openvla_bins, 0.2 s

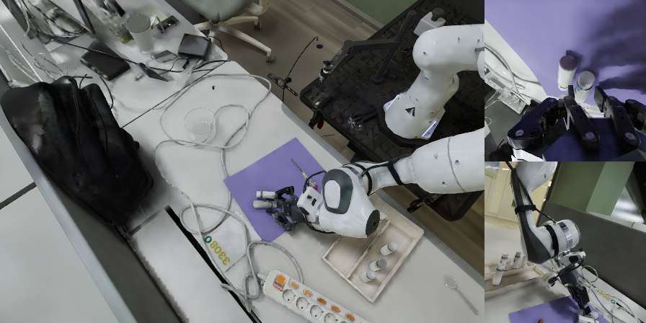R 91 140 1000, -66 -3 75, 2 100 6, 36. Camera 983, -1 -46 -89

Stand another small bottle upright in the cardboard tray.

126 128 130 128 128 128 105
